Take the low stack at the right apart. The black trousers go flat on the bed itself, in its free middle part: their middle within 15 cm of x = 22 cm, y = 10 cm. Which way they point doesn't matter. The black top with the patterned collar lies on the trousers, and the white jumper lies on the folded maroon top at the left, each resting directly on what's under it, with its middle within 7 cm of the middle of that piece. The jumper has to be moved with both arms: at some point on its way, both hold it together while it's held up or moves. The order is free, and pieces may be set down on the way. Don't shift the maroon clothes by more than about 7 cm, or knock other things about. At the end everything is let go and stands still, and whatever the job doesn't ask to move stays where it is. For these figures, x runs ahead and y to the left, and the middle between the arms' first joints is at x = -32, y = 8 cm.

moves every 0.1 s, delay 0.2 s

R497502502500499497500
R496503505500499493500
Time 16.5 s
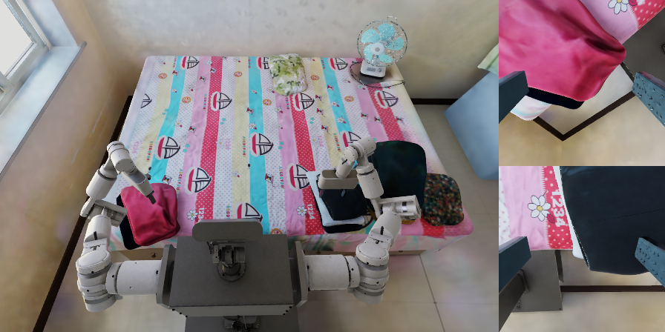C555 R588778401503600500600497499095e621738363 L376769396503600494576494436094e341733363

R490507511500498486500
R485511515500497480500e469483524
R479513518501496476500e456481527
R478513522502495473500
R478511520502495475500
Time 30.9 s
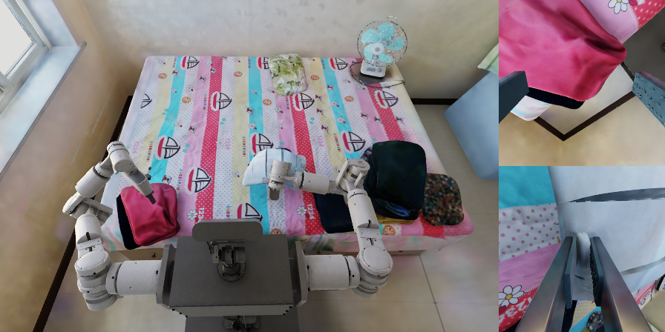C555 R521787430502581559501441581011e587720380 L376769396503600494576494435094e332723361

R465502492499464501490 L512506507497495497500
R465502492499464500490 L526514514495490493500
R465502492499465501490 L536519520493485489500
R465504491499465501491 L545524525492482486500
R465506491499465501491 L552527529493479484500
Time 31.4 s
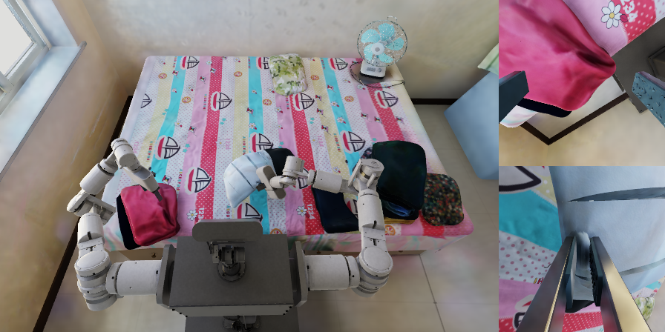C555 R503789426467582547452443566011e597719379 L381772399509599491581487443094e335723363

R464514490498466500491 L554529530494478483500
R464522489498467500491 L553528529495479483500
R471532492498474500491 L549529528497481483500
R475539491498481500491 L546531527498482484500
R484538494499489500491 L535535520498488488500
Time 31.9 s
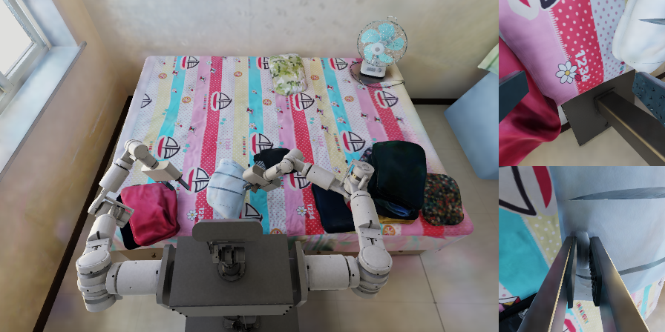C555 R484796422445582514419444517010e589725378 L410788417546589491587453482094e348736366

R491534496499496500491 L527539515499494490500
R497526498 L518537510500498494500
R499519499 L511535506500501497500
R500510500 L506524504
R499505500 L504514503500501498500
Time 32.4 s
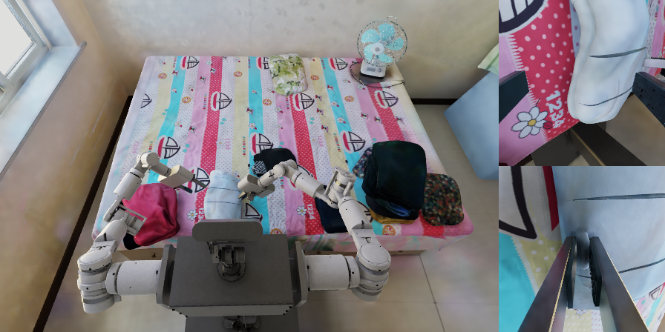C555 R479815419445583504417445506010e577736375 L425807425562578497578438496094e357747363

R499502500 L501506502
hold
hold
hold
R500501500 L501500501
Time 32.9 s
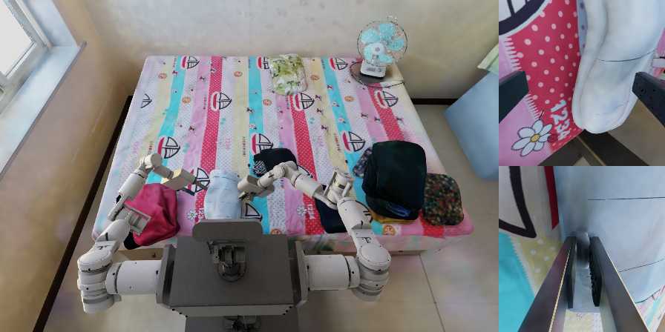C555 R479816419445583505417444506010e576737375 L426813426564577495577436495094e360748364

R500503500 L503501499
R500506500 L504502499500499500500
R500508500 L505502499
R499507500 L505502498500499500500
R500505500 L503502498
R500503499
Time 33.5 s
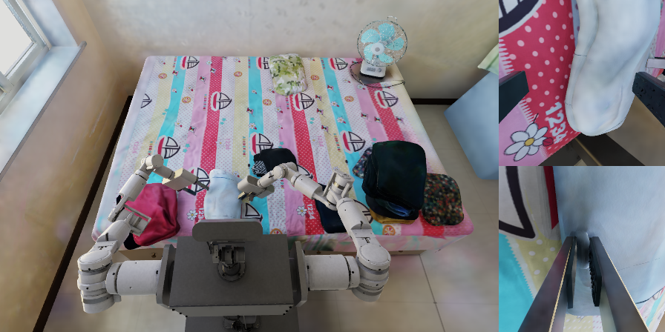C555 R478818420444583505418444506010e576738374 L428813426564577496577436495094e360749363

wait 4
L501500500
L502501499
L505503498500499499484
L507504497500499499484
L508505495500500499476
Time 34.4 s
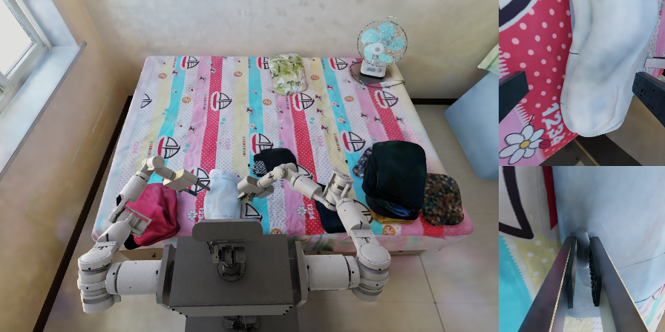C555 R478818420443582505418443506010e575739374 L429813425564577497577436496094e361750363

L510506495500500499482
L510505495500500499483
L511503496500500499489
L510502498500500500494
L509501499
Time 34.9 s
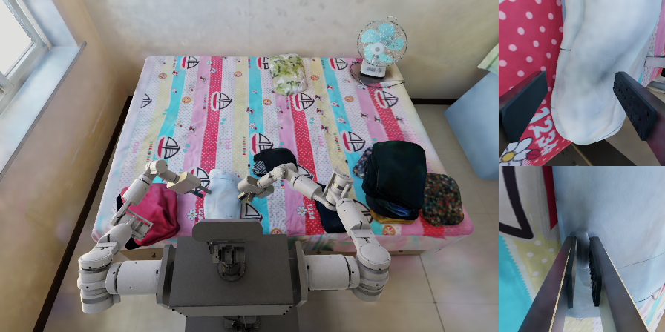C555 R478818420443582505418443506010e575739374 L434816423566575497575434496057e362753361

L506500499
L504500499
L502501500500500500460
L501500500500500500460
L500500500500500500460
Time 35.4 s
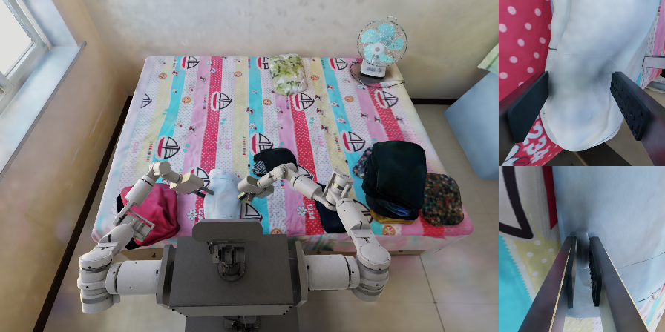C555 R478818420443582505418443506010e575739374 L438816422566575497575434496048e364754361

L500500500500500500470
L500500500500500500473
L500500500500500500474
L500500500500500500475
L500500500500500500475
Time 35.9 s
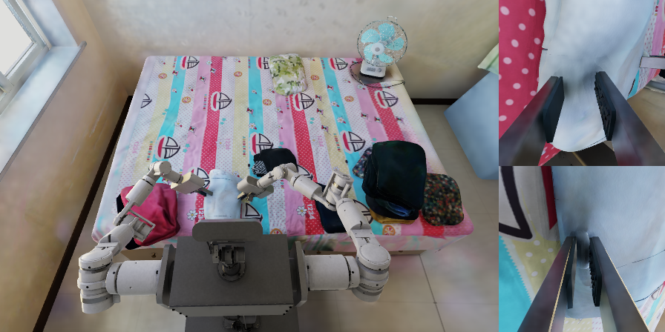C555 R477818420443582505418443506010e575739374 L439816422566575497575434496025e364754361

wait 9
R501500500
L500498500
R500495499 L499493500
R500490499 L499489500
R498481500 L497482500
R497475500 L496475500
R493469500 L492468501
R490466500 L489466501
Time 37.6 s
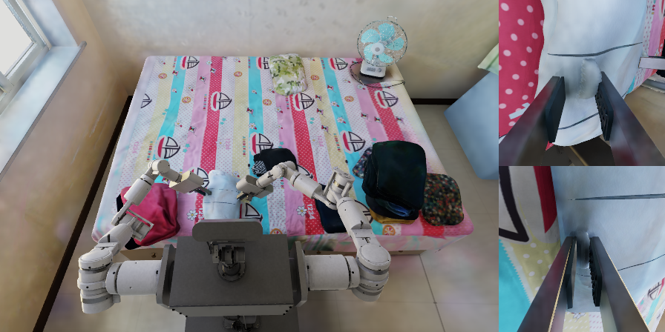C555 R476813419444582504418443507010e576736375 L438810421566575496575434497023e362753361

R484466500 L483466501
R479467500 L477466501
R474468499 L472468501
R471470499 L471470500
R474474499 L473473501
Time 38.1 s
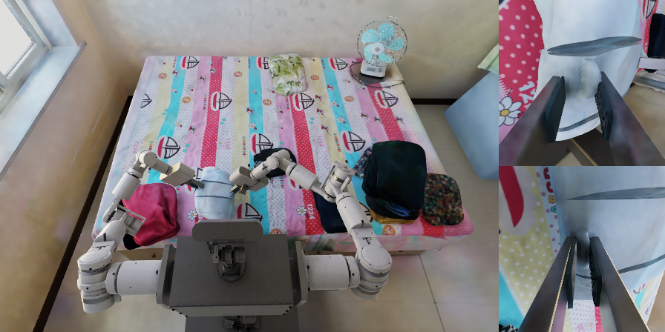C555 R468796419443582504418443507010e571727378 L430793422566575497575434496023e355747362

R477477499 L477477501
R484484499 L485484501
R491490499 L490490501
R496496500 L496495500
hold
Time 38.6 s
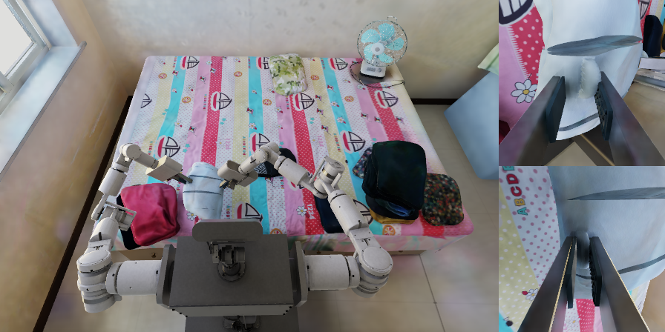C555 R457784418444582504418443507010e560720378 L418781421566575497575434496022e347741363

hold
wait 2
R497496498 L496496499
R493492497 L492492498
R486484496 L483483497
R479477494 L475475495
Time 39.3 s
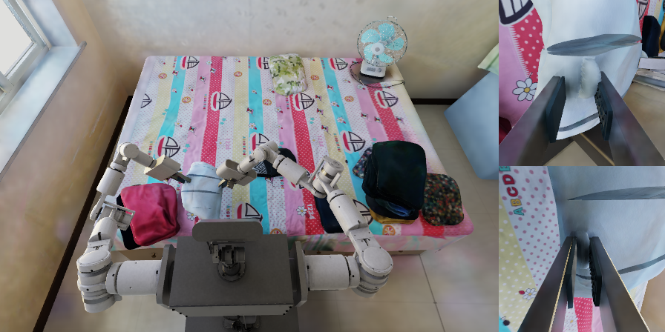C555 R455782418443582504418443507010e558718378 L417779421566575497575434496022e346739362

R476475493 L473473494
R476474493 L473472495
R483481495 L481480496
R490489497 L488488498
R496495498 L494495499
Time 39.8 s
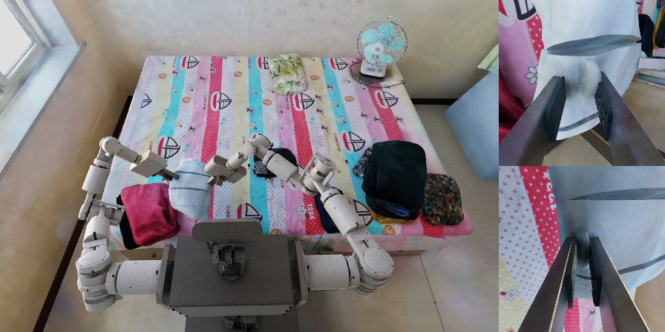C555 R444770415443582504418443506010e548710376 L405767418566575497575434496022e339734361

L498499500
hold
hold
hold
hold
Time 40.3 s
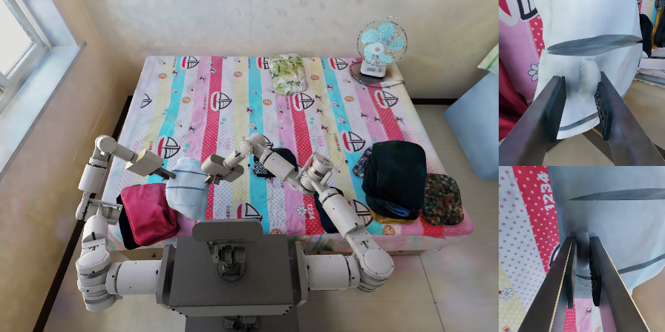C555 R442767414443582504418443506010e546708375 L403764417566575497575434496022e337732360

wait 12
R502501501500500500514 L497500500
R504501501500500500514 L495500500
R515501503500504500534 L484502497500497501490
R525501504500507500526 L475503493500495501490
R541504508500514500540 L461503489500492501490
R551505511500520500530 L451504486500490502490
R555509511501524500520 L445507485499490502490
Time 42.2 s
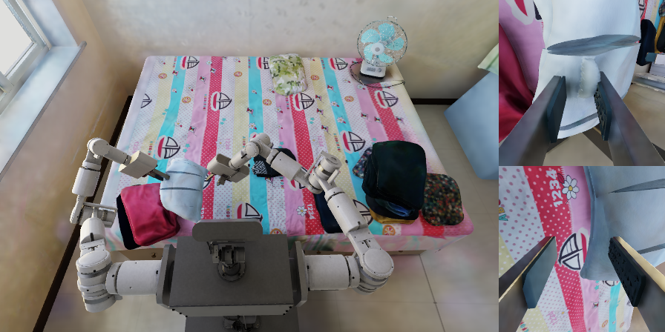C555 R448768415444582507418443510046e553710378 L396765416565576500576435499021e333733357

R561514514501529500507 L444506484500489502490
R561517515501532500500 L445506484500489502490
R559518516501535500500 L446508484499490502490
R559519514502535500506e524509497 L453513487499492502490
R559519514502534500506e516513496 L461520489499494501490
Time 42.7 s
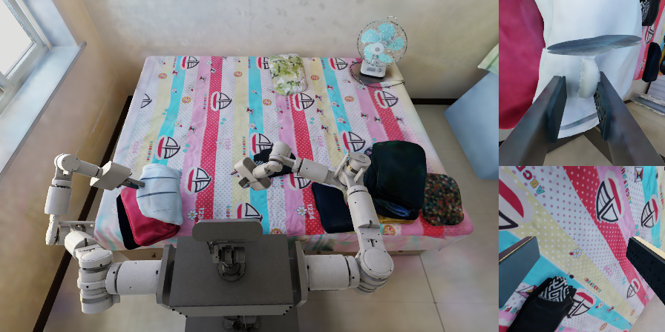C555 R481776422456582536438443554078e583712382 L365768407561578513577438516021e317735337

R560520513501535500506 L470527492500496500490
R559519513501535500500 L479533494
R560519512501535499505 L486533497
R559520512500535499500 L489530498
R558520509501536500500 L494523499
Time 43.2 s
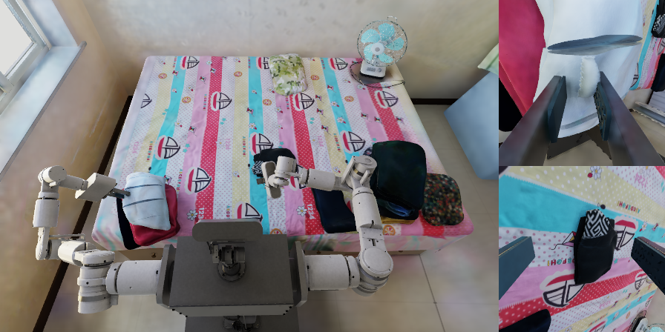C555 R513785431489581558486441580088e590716380 L348781402558579517576439522021e312737326

R558520505501537500500 L497518499
R554521494500539499500 L499511500
R552523485501542499500e484526495 L500507500
R546523474501543499500e482528493 L499501500500500501516
R544524465500545499500 L498495501500499501516
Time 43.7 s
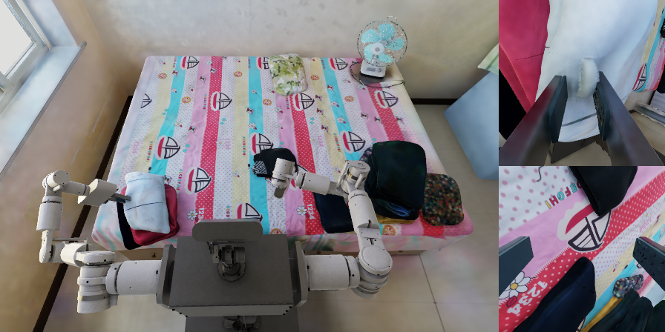C555 R545796433531580551541440569090e587724379 L346790402559579517576439522020e313740325

R541525465500543499500 L492482504499497502540
R538525468500539499500 L487470506499497503530
R529522478500529499500 L484462508499496503540
R524519486500521499500 L482459508499495503534e496477513
R514513493500512500500 L487469506500497503521e498484510
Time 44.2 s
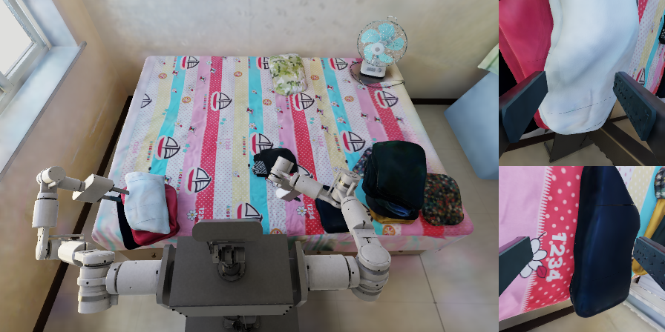C555 R569809417559579516576439519090e580736375 L342782404555581519577442526065e312736326

R507509497500505500500 L492480505500498502508
R502504500 L496491502
L499498501
hold
hold
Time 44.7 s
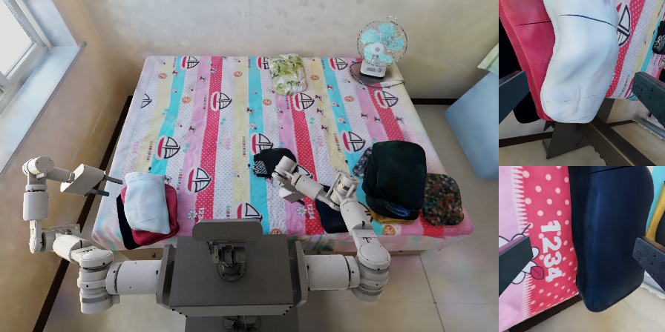C555 R574814414562579506578438507090e580739374 L337769406552583521578444529093e310729330

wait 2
R502501499
R504502498
R507505495500500499484
R510507493500500498484
R513508491500500497471
R515508490500500497477
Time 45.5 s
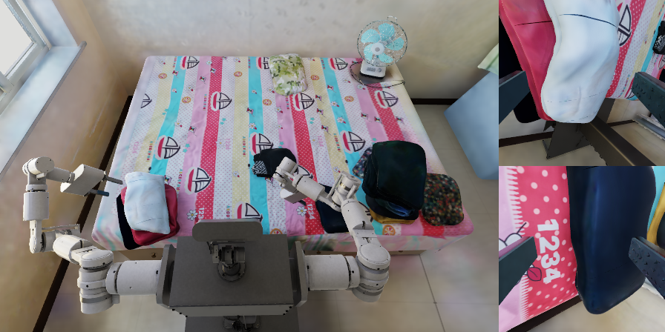C555 R576815413562578506578438506080e582740373 L337770406552583521578444530093e310729330

R515507492500500498476
R514506494500500499485
R511504496500500499492
R510502498
R507501500
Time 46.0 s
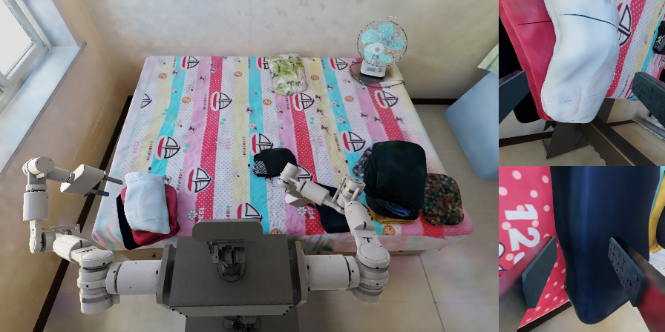C555 R583819409565576506576435506045e587743371 L337770406552583521578444530093e310729330

R504500500
R502500500500500500460
R501500500500500500460
R500500500500500500467
R499500500500501500480
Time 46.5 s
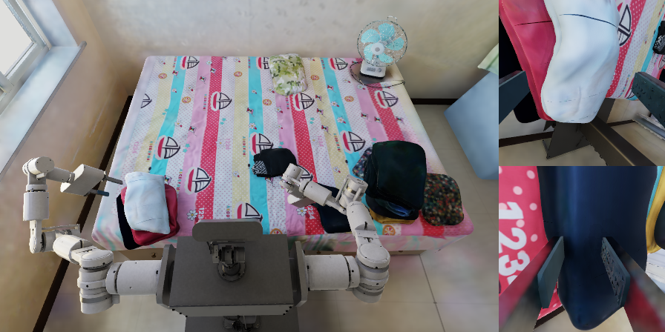C555 R585819409565576506575435506027e589743371 L337770406552583521578444530093e310729330

R500500500500501500484
R500500500500500500485
R500500500500500500486
R500500500500500500486
hold
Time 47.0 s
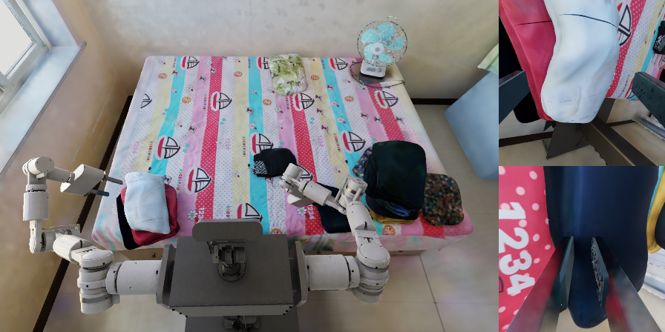C555 R585819409565576506575435506015e589743371 L337770406552583521578444530093e310729330

hold
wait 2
R500499500
R500498500
R500493500
R499488500
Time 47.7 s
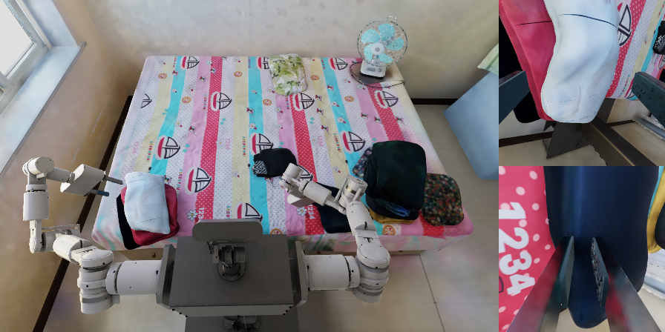C555 R585819409565576506576435506015e589743371 L337770406552583521578444530093e310729330

R497480499500500500489
R495473499500500500492
R492470501500498500492
R488467503500496500492
R478471507500489500492
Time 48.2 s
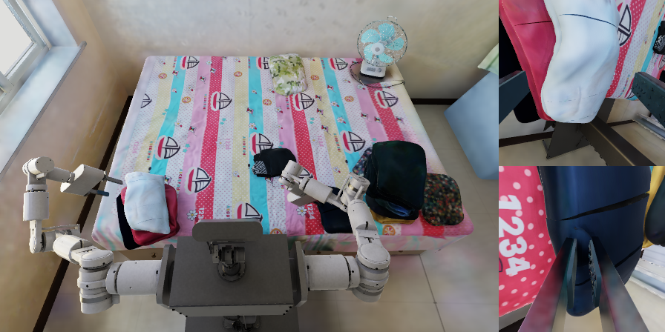C555 R584810408565576505575435507009e589739373 L337770406551583521578444530093e310729330

R469475511500482500492
R458481517500474500492
R450487521500468500492
R444488522500465500492
R443488522500464500492
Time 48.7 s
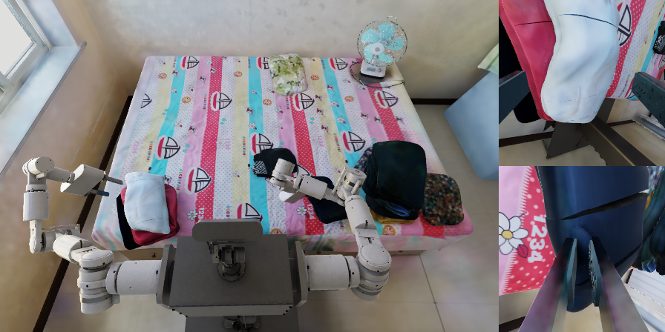C555 R568798413560576525570435530009e585733376 L337770406551583521578444530093e310729330

R443491516499465501492
R441493510499465501492
R439497502499465501492
R438500495499466501492
R436501490499466501492
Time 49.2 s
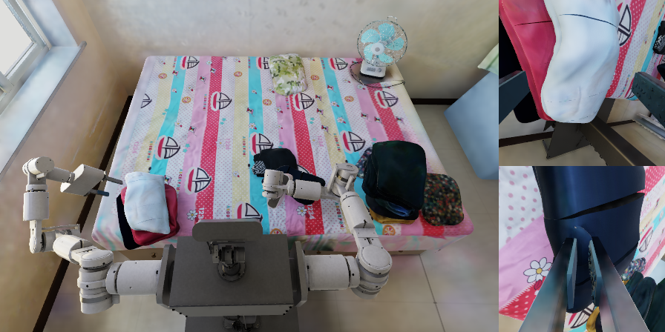C555 R536793422530577556536437568009e579727379 L337770406551583521578444530093e310729330

R437502489498467500492
R436503488498466500492
R436502488498466500492
R437504487498467500492
R440506488498468500492
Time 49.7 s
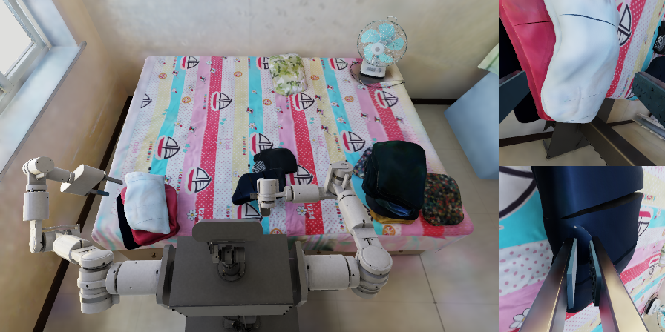C555 R502795416491580560487440579009e576725379 L337770406551583521578444530093e310729330

R449515489498473500492
R459523490498478500492
R475531493499486499492
R486536495499493500492e494526491
R494531497500497500492e498525491
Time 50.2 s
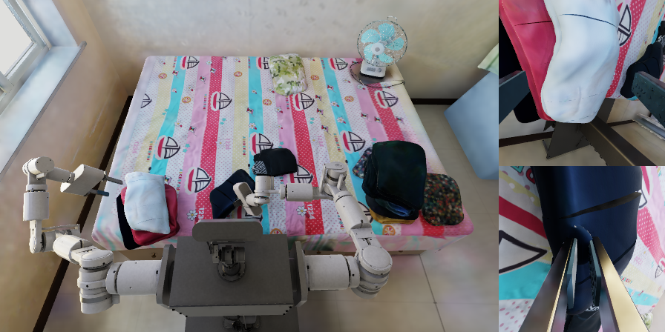C555 R475802411464581546450442564009e571726378 L337770406551583521578444530093e310729330

R498526498
R499517499
R500510499
R500505499500499500529
R500502500500499500529
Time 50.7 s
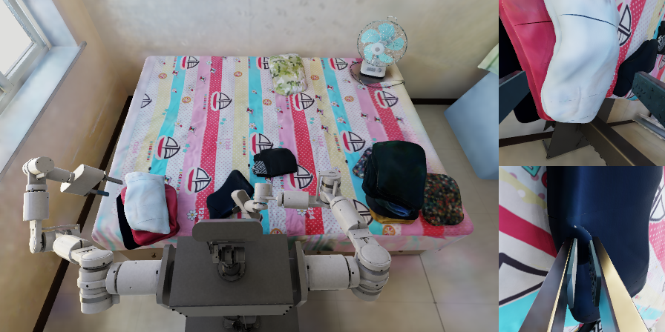C555 R473816410463581544447442562009e570735375 L337770406551583521578444530093e310729330

R499500500500500500522
R500500500500500499508
hold
hold
hold
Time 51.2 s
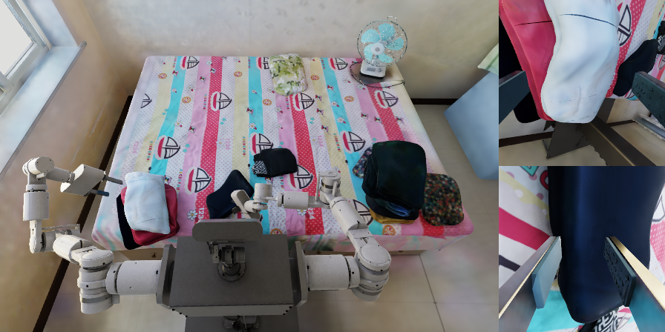C555 R472816410462581544447442562038e570736375 L337770406551583521578444530093e310729330

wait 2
R503494498
R505488496
R514481498500502500540
R522476502500504500540
R531479514500508500540
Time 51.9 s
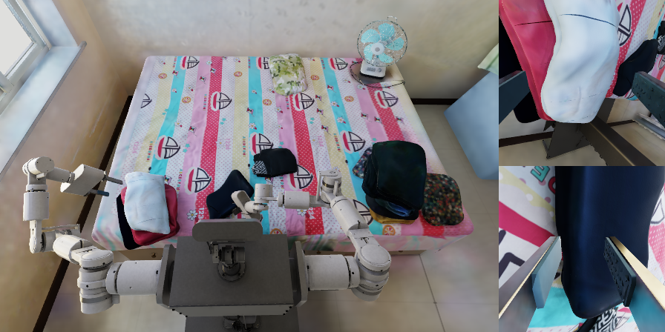C555 R474814408463582544446442561043e572734375 L337770406551583521578444530093e310729330

R538484524499511500533
R541494535499515499519
R544502544499518499506
R544505545499518500500
R545505546499519500500
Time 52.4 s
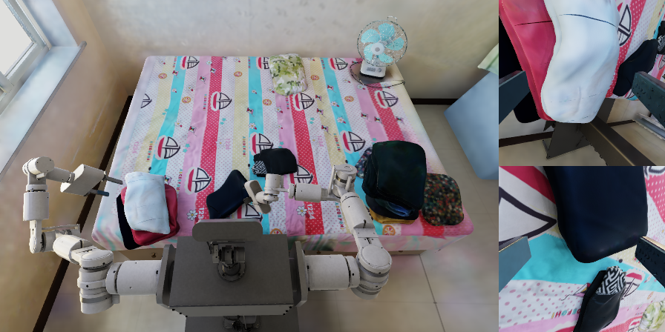C555 R492806420472583549459444572094e581729378 L337770406551583521578444530093e310729330

R543505544499518500500
R542505543499517500500
R538510540500515500500e500508497
R532515536500512500500e496511497
R524519526499507500500
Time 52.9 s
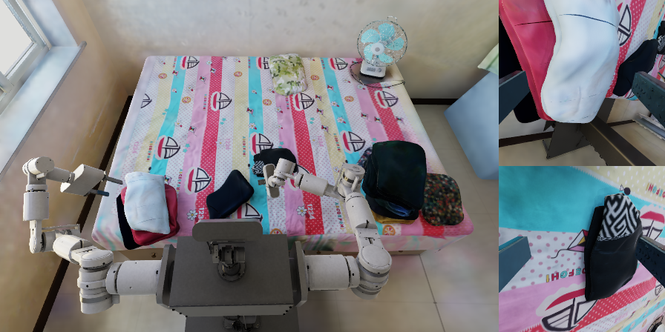C555 R515809445490583555485445582094e586729378 L337770406551583521578444530093e310729330

R516518520500503500500
R510514512
R505510506
R502504503
hold
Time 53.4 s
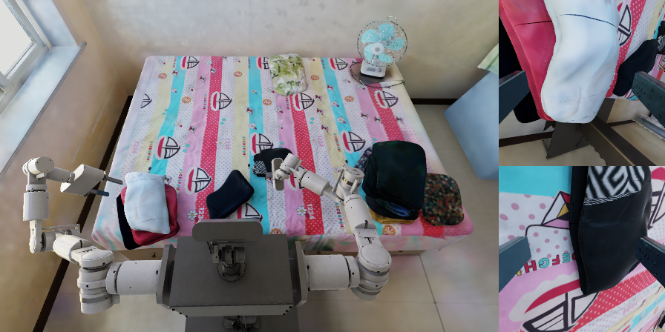C555 R526816457496583555493445583094e585732377 L337770406551583521578444530093e310729330

hold
hold
R500501501499500500500
R502503503
R504506506498501500479
R507509508497501500479
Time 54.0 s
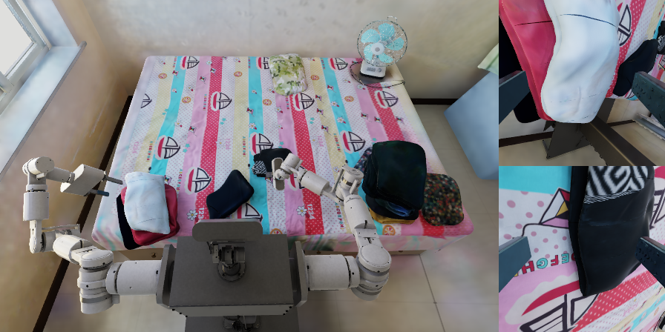C555 R527818458496583555493445583094e584733376 L337770406551583521578444530093e310729330

R507512510496501500465
R508513511496501500474
R506510511497501500472
R505508511497501500483
R501505510498500500491
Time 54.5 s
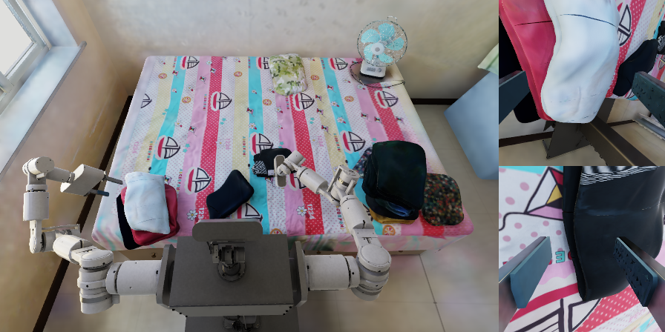C555 R530823463498586550494450586051e579733376 L337770406551583521578444530093e310729330

R499502508
R499500505
R500500504
R500500502500500501461
R500500500500500501461
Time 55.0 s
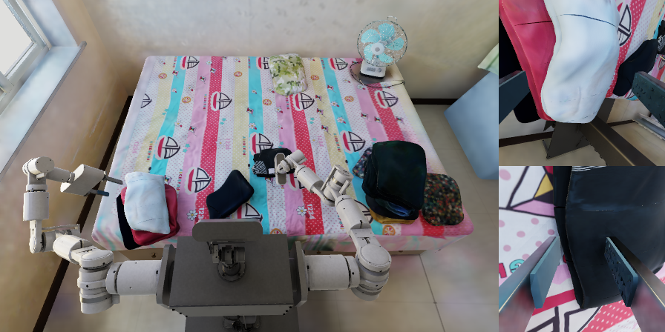C555 R531826467498588548494452588039e572733376 L337770406551583521578444530093e310729330

R500501499499500500472
R501501500499501500484
R500500500500501500487
R500500500500500500488
R500500500500500500488
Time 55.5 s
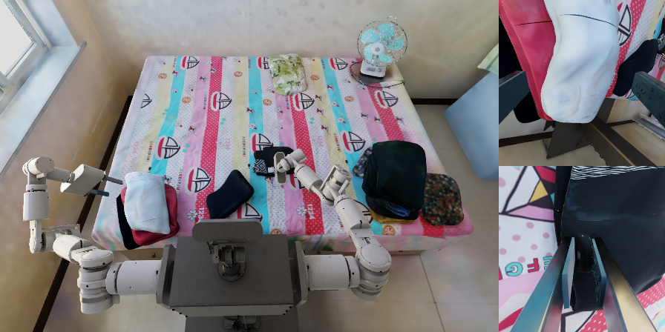C555 R530825468497588548494452588013e571732376 L337770406551583521578444530093e310729330

R500500500500500500489
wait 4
R500499500
R500498500
R500493499
R501488497
R501480495
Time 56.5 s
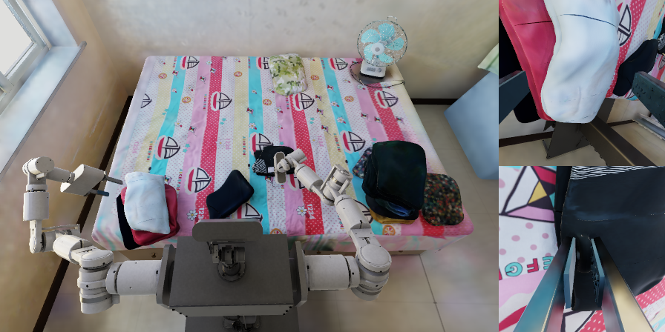C555 R530824467497588548494452588012e572732377 L337770406551583521578444530093e310729330

R500474493
R493468489500497500490
R488465484500494499490
R477465478500489499490
R469466474500486500490
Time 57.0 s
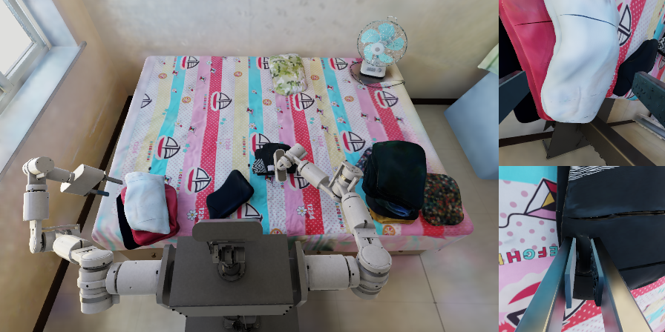C555 R528812462495588547492452588011e580728378 L337770406551583521578444530093e310729330

R461474467499484500490
R458482463499484500490
R456492458499484500490
R456500456499485499490
R455503455499485499490
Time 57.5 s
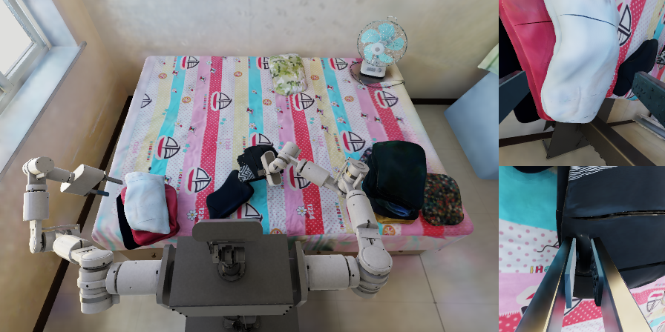C555 R509798446483588544469453583011e583723380 L337770406551583521578444530093e310729330

R454503455499485500490e482511497
R455503455499485500490e479512497
R456504455499485499490
R464507464500488499490
R472509472500491500490
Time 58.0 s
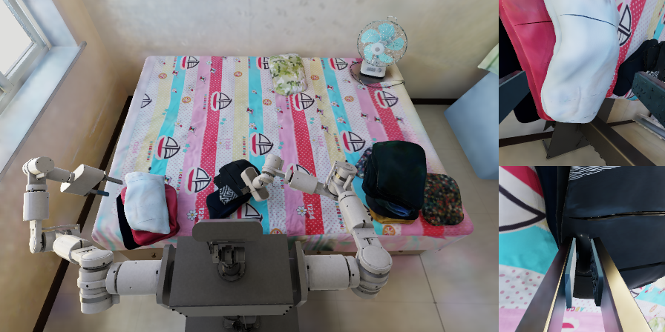C555 R485800421473590535446456572011e575726379 L337770406551583521578444530093e310729330

R484512483500495500490
R493515493500498500490
R497513497
R499510498
R499505499500499500528
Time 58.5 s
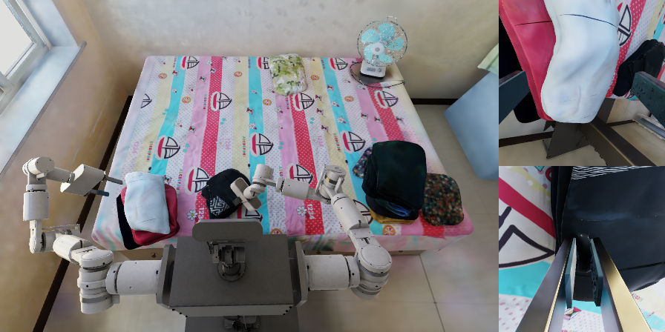C555 R476805412470589533438455565011e568730377 L337770406551583521578444530093e310729330

R500502499500499500528
R500501500500500500520
R500501500500500500507
hold
hold
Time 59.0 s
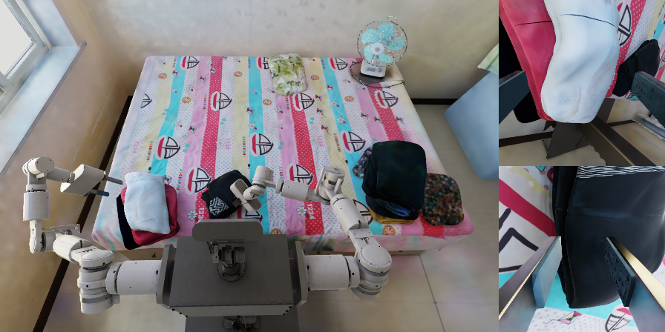C555 R475807411469589533438455564038e568731376 L337770406551583521578444530093e310729330

hold
hold
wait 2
R503497499
R506493498
R514485495500500500518
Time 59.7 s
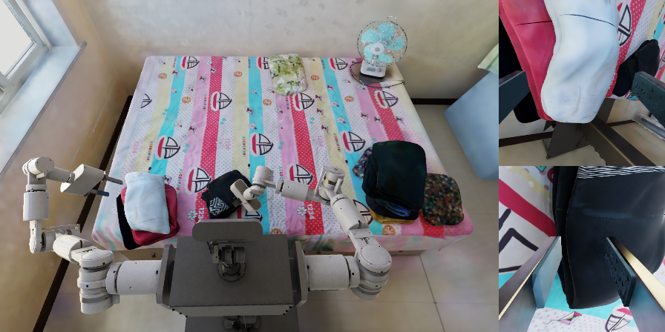C555 R475806411469589533438455564038e569731377 L337770406551583521578444530093e310729330

R520480493499501500518
R526474492500501500529
R530469490500500500521
R528472493500500499529
R524476494500500499519
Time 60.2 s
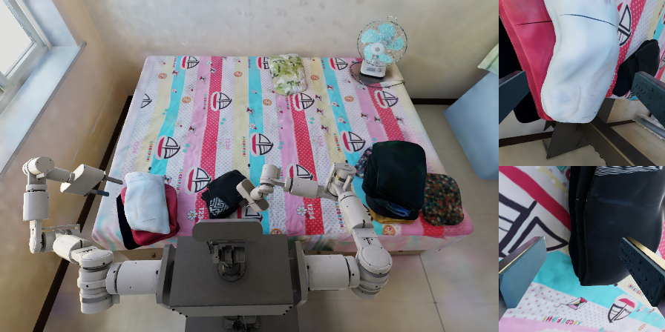C555 R485797406469590532437456564070e577726379 L337770406551583521578444530093e310729330

R516483495500500500509
R510490498
R504495499
hold
hold
